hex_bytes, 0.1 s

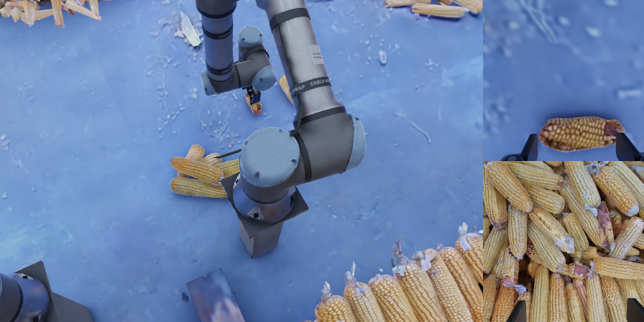R -385 567 -236, 20 89 -42, -90 -1 -45, 87. L 27 1316 923, 0 100 0, -38 0 92, 71. Camera 1410, 0 90 44, 100 0 0

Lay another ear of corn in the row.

8008008008008008000008447EB81081D805785319
